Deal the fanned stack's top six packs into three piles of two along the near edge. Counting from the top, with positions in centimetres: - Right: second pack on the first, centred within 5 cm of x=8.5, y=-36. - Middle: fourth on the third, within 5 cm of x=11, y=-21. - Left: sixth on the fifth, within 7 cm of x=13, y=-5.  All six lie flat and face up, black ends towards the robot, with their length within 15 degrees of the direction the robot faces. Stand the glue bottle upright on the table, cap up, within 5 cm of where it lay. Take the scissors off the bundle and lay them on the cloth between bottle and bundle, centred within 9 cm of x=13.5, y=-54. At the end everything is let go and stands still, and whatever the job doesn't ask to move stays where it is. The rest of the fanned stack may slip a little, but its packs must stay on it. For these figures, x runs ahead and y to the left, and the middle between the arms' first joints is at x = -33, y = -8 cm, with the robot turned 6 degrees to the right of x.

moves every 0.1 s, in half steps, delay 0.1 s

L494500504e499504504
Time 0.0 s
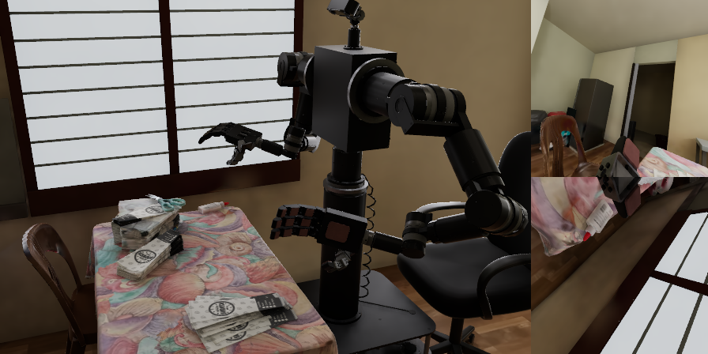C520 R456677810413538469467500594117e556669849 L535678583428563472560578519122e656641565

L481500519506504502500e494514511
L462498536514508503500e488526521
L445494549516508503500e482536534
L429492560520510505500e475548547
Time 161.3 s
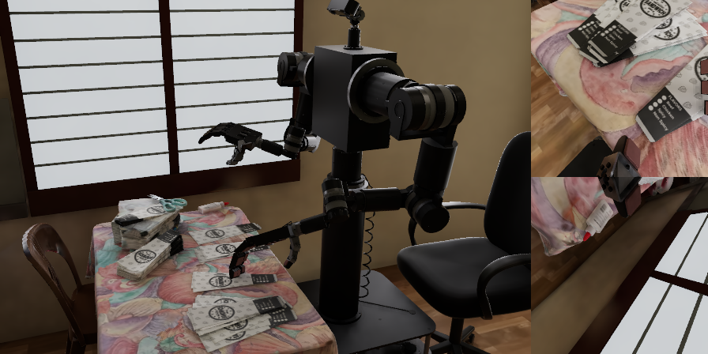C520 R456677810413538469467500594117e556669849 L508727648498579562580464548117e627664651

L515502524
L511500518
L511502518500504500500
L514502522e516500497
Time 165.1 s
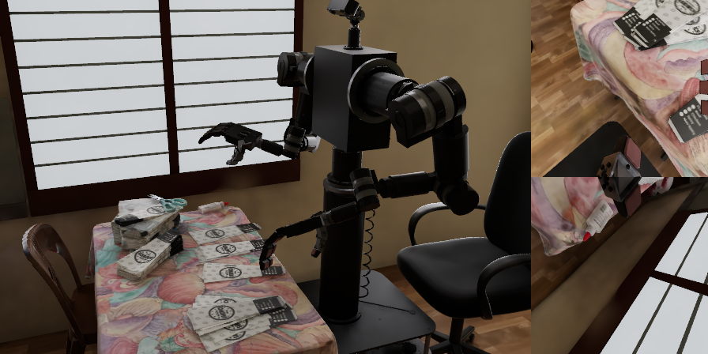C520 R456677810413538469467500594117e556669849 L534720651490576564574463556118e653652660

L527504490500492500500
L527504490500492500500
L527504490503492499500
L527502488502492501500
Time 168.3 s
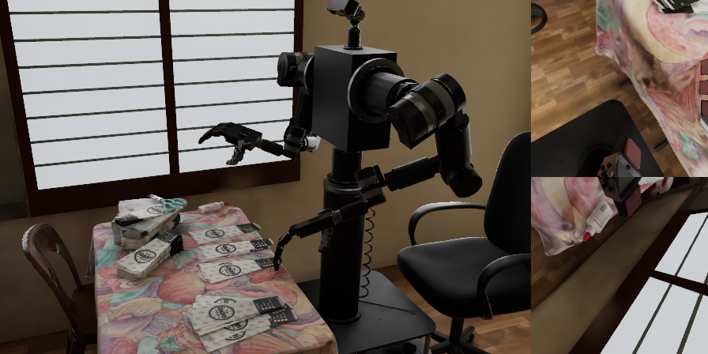C520 R456677810413538469467500594117e556669849 L543725671480572566564458565117e659639674

L501476496
L501472498
L500472500
L502472501
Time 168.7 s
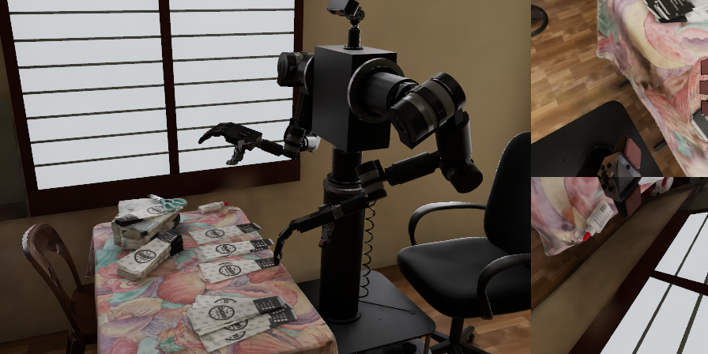C520 R456677810413538469467500594117e556669849 L543720670480572566564458565117e659636677

L502474501
L500474500e495476526
L500472500e493476525
L499472502
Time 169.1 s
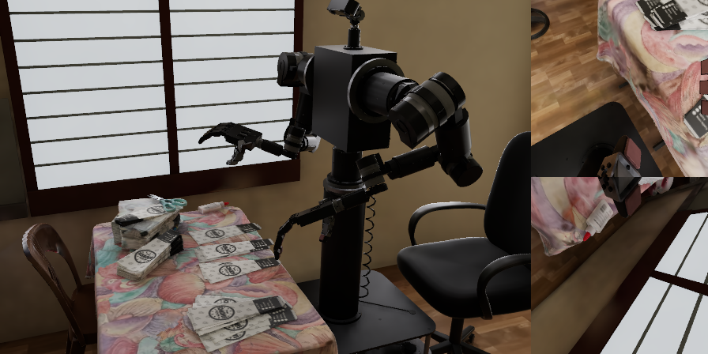C520 R456677810413538469467500594117e556669849 L543715670480572566564459565117e659632681

L500472500
L500472500
L500484500
hold
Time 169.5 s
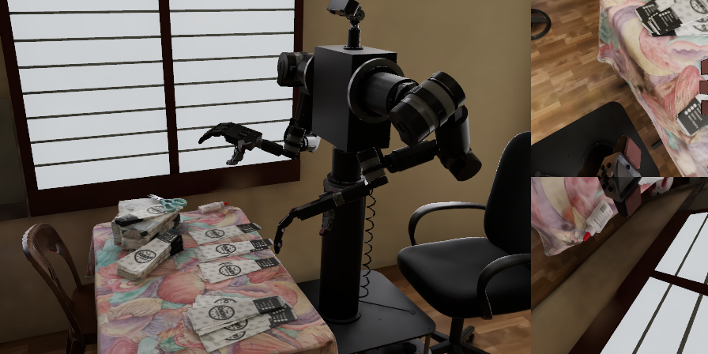C520 R456677810413538469467500594117e556669849 L543709670480572566564458565117e659628684

hold
hold
R494502494500498500500e496500501
R479510476501490498500e480502504
R462522451501480496500e461504508
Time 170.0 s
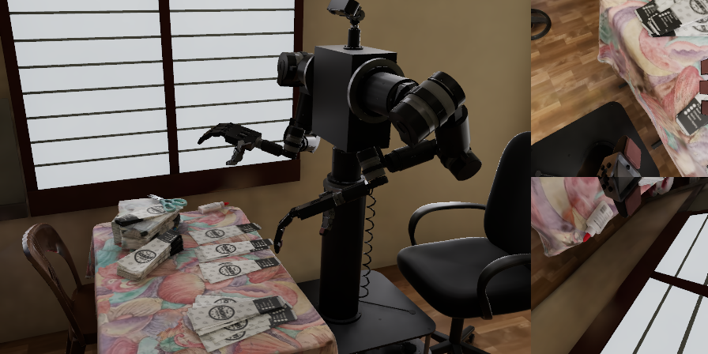C520 R455678808413538467465500594117e554669849 L543709670480572566564458565117e659628685

R446530430502472494500e444504510
R434536416503464492500e428502513
R426542407503460492500e416498517
R427544405503460491500e407494517
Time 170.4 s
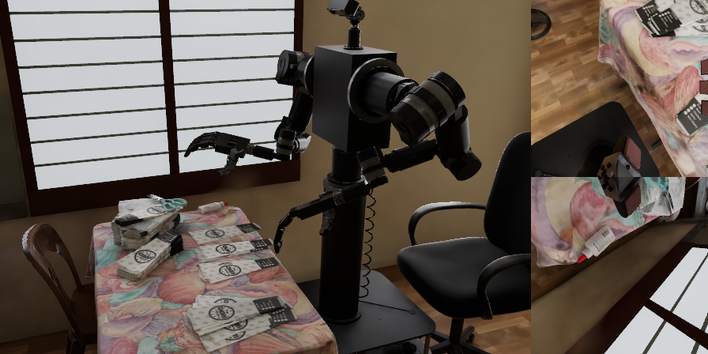C520 R441687789428544446440502580117e539669852 L543709670480572566564458565117e659628685

R427546405502458488500e399488518
R429546412501458485500e398480520
R434540422501460485500e400474520
R438532434499464485500e404468522
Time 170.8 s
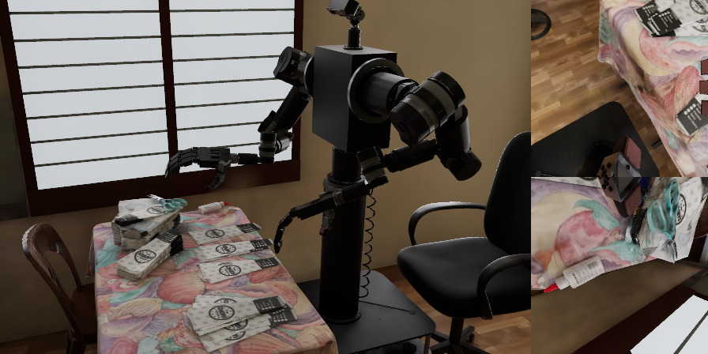C520 R428696771451550429421508560117e521666855 L543709670480572566564458565117e659628685

R442524448497468484500e410464522
R446514460494472485500e419462521
R453504471494478487500e428462519
R459496477493482489500e440464515
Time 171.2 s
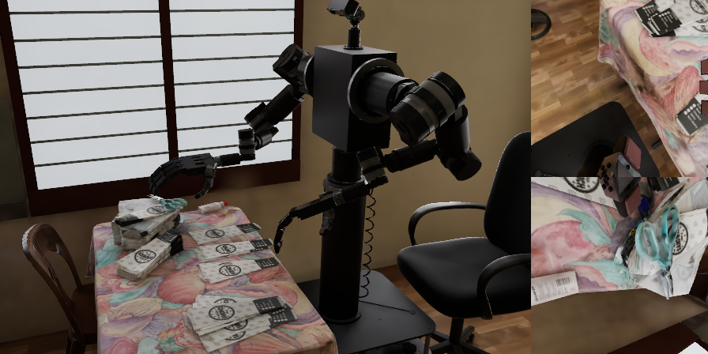C520 R416701759478552417410522538117e501658860 L543709670480572566564458565117e659628685

R467492484495486490500e453468513
R475490492496490492500e467476510
R484492497497494497500e481486506
R494496500e493494502
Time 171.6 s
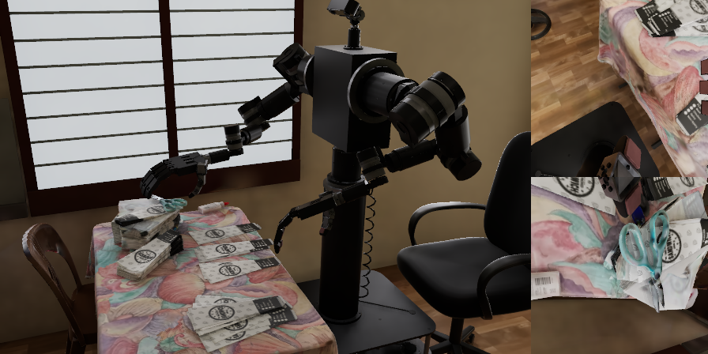C520 R412700756487550414409528530117e494653862 L543709670480572566564458565117e659628685

hold
hold
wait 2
R497512503
R492524504
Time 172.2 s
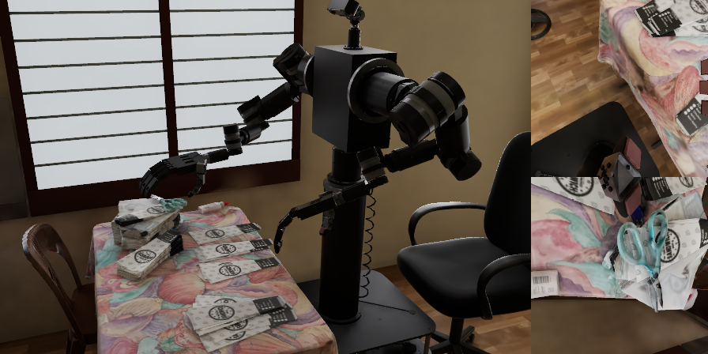C520 R411700756488550414409528529117e494653862 L543709670480572566564458565117e659628685

R495518502500502500500
R499518502500502500493e525520488
R497524501500502500493e531522485
R499526502
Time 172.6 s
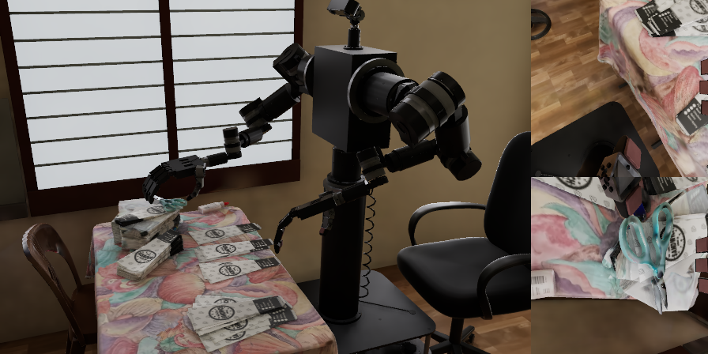C520 R410704757487550414409528530110e496655861 L543709670480572566564458565117e659628685

R500522500
R500522500
R500518500
R499508497495498509489
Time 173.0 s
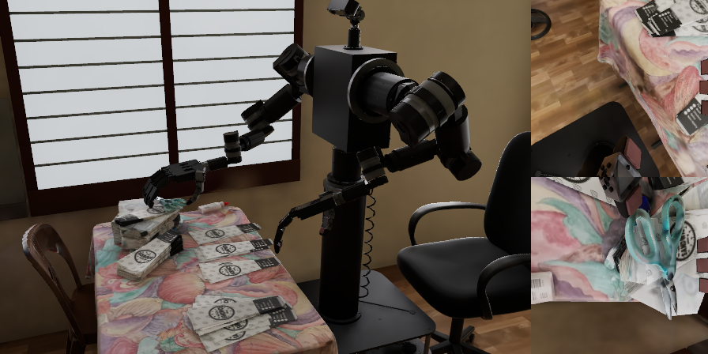C520 R409709757486550414409528531110e501659858 L543709670480572566564458565117e659628685

R497502497489496519489
R500506500490496522490e551528480
R501504498493496521489
R502504501496498511488
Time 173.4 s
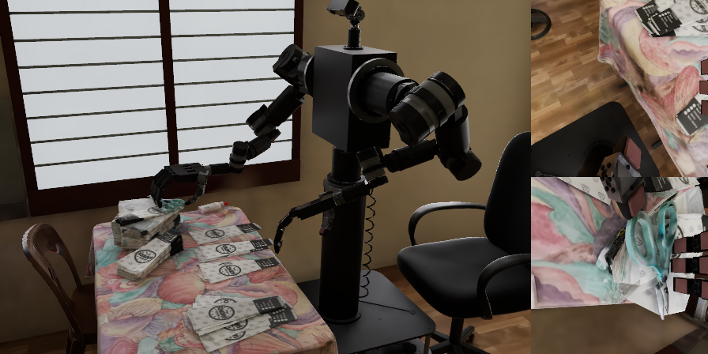C520 R409709756482539410405517526089e507662856 L543709670480572566564458565117e659628685

R502502501501500504486
hold
hold
hold
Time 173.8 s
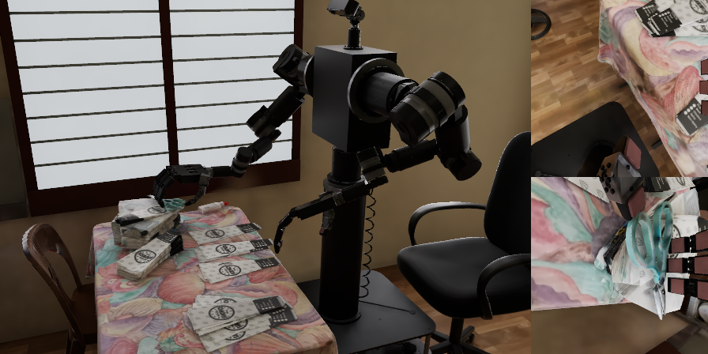C520 R409709756481539410405515526075e507663855 L543709670480572566564458565117e659628685

hold
hold
R500488500
R500476500
R500472500
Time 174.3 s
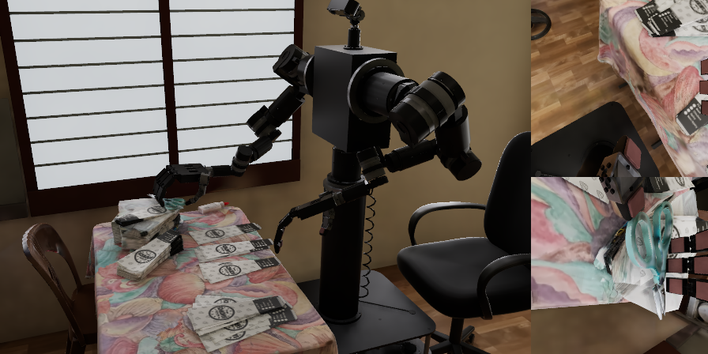C520 R409708756481539410405515526075e508663855 L543709670480572566564458565117e659628685

R500472500
R500472500
R500474500
R498486499
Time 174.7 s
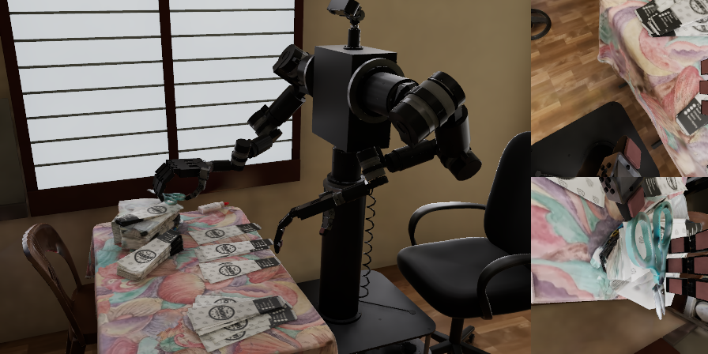C520 R409702756481539410405515526075e508662857 L543709670480572566564458565117e659628685

R498494499
R499498502
hold
hold
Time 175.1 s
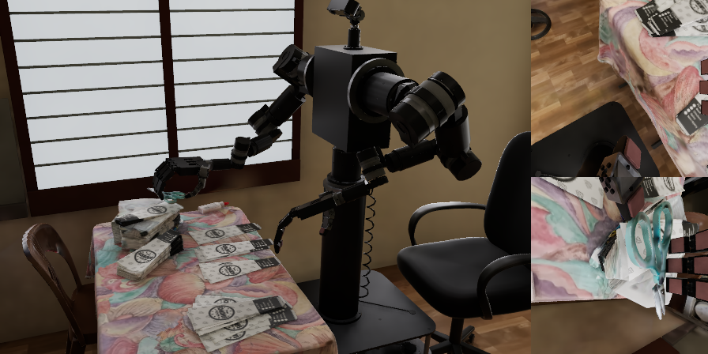C520 R409701756481539410405515526075e509662858 L543709670480572566564458565117e659628685

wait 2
R511500504
R522502510500498500500
R526504511
R526502511
R526502511498498499500
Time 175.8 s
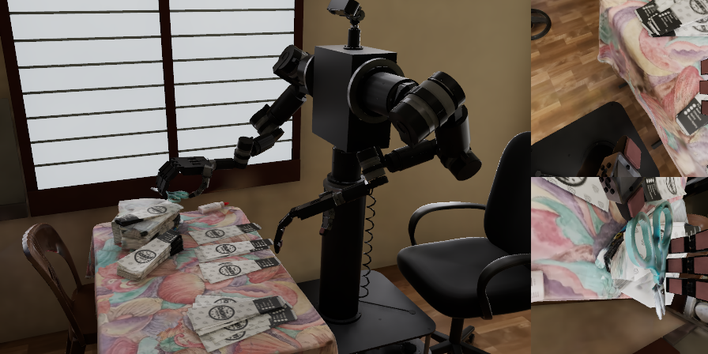C520 R413701758482539410404515525075e511662860 L543709670480572566564458565117e659628685

R524502510
R523504512
R526502511500498500500
R526502511
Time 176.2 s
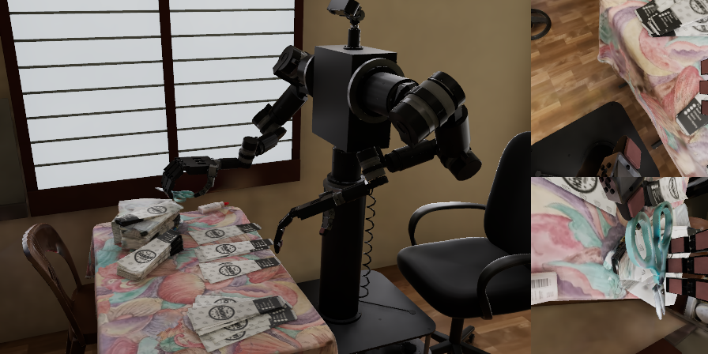C520 R419701760483538409404515524075e514662864 L543709670480572566564458565117e659628685

R525504513500498500500
R526504511
R524502510500498500500
R524502510
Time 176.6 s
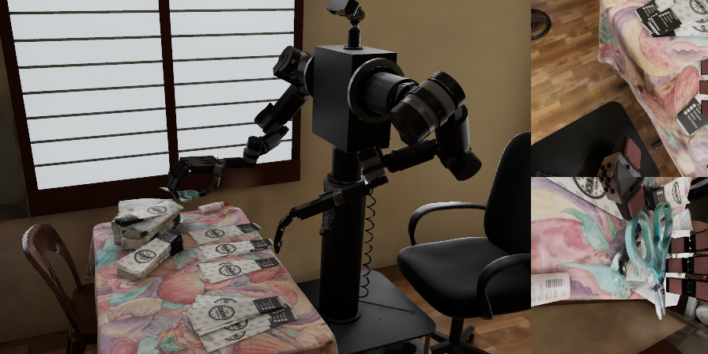C520 R424701762485538409404515523075e518662868 L543709670480572566564458565117e659628685

R525502513500498500500
R526502511
R526504511499498502500
R526504511
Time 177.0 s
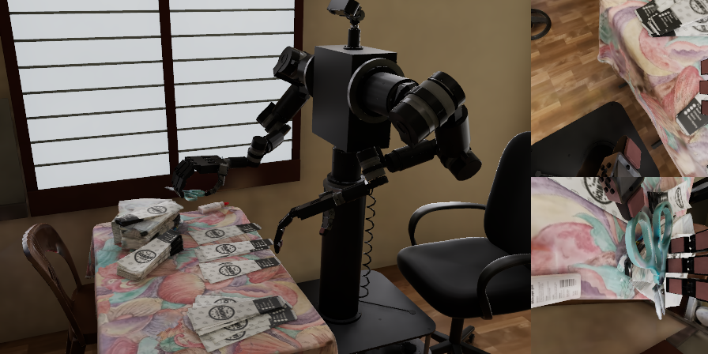C520 R429702765486537408403515521075e521661872 L543709670480572566564458565117e659628685

R524504510
R524506510500498500500
R524510510
R524510510
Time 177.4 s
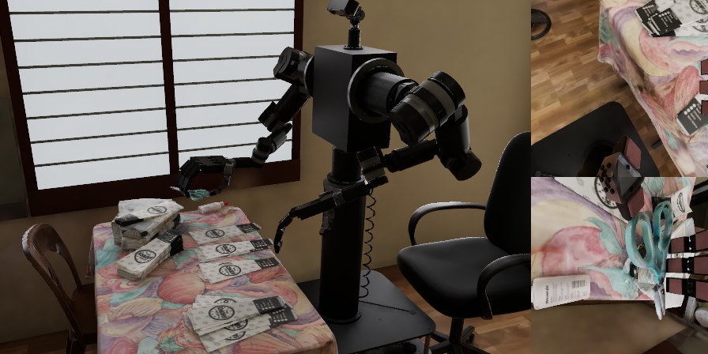C520 R434703767487537408403514520075e523660875 L543709670480572566564458565117e659628685

R526510511498498499500
R526512511
R523512512
R520510509500498500500
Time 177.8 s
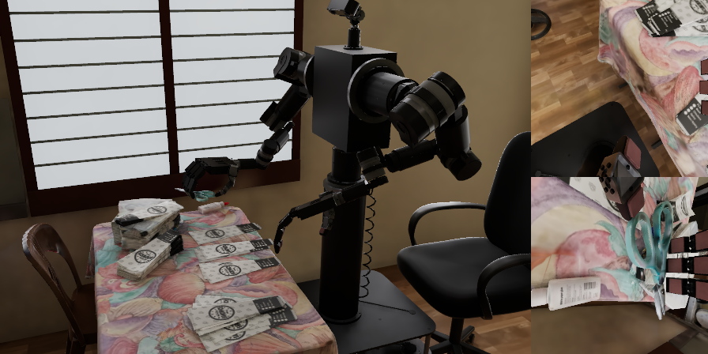C520 R440705769487536408403515519075e526659877 L543709670480572566564458565117e659628685

R515518505
R509524505e517506493
R508526503e518508489
R509528503
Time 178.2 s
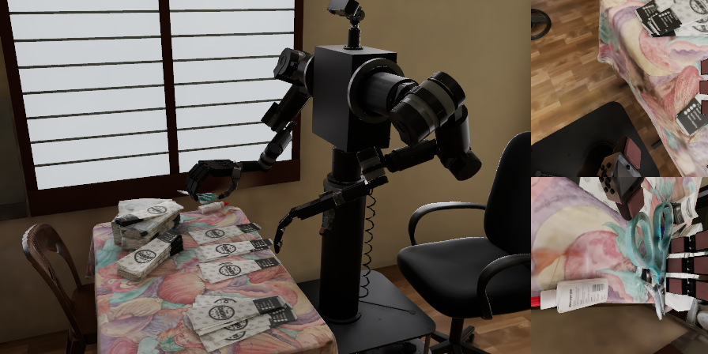C520 R442709770488536407403515518075e528660877 L543709670480572566564458565117e659628685

R509528503
R509528503
R508524503
R504524501e520510486
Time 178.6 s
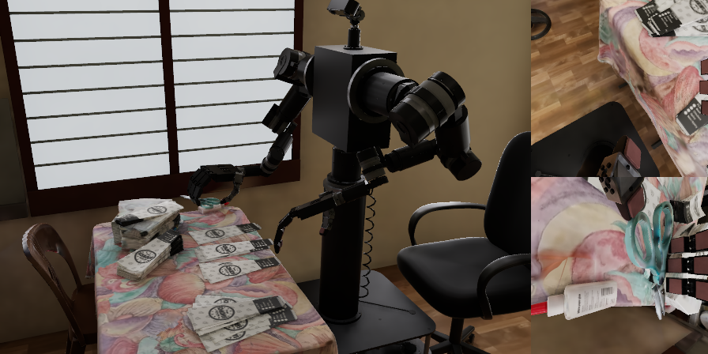C520 R444714771488536407403515518075e529661876 L543709670480572566564458565117e659628685

R500526500e522512480
R502530501
R500528500
R500528500
